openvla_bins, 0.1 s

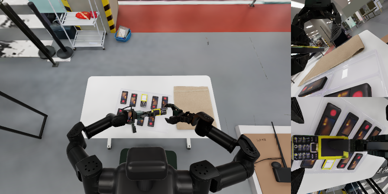R 144 119 1167, -62 -9 78, -5 -99 -15, 88. L 85 124 1157, 95 -9 31, -32 -12 94, 13. Camera 1243, -2 -42 -91

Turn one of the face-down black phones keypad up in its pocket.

128 128 128 128 128 128 237 128 128 128 128 128 128 0
